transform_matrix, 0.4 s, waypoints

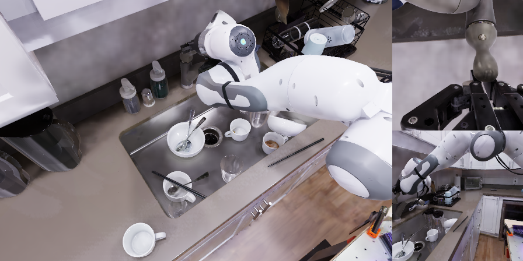R 912 39 230, 79 -10 -60, 12 99 0, 12. Camera 288 442 841, 44 -30 -85, -56 -83 0
matrix: -0.600 0.124 0.791 0.912 0.078 0.992 -0.096 0.039 -0.796 0.004 -0.605 0.230; gripper: 0.012

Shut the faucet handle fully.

matrix: -0.616 0.123 0.778 0.896 0.074 0.992 -0.098 0.040 -0.784 -0.002 -0.620 0.227
